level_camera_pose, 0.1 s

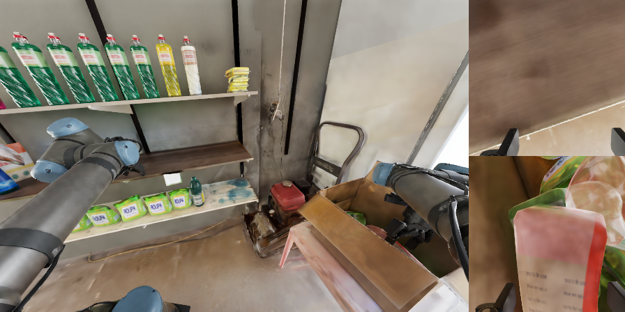R 567 547 290, -29 95 -14, 96 29 -1, 87. L -506 330 542, 3 87 50, 100 1 -9, 87. Camera 761, -3 43 90, 100 7 0
R642637323471595486596529499087 L374583385503587550600501491087

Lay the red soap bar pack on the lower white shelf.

R641639322471595486596529498088
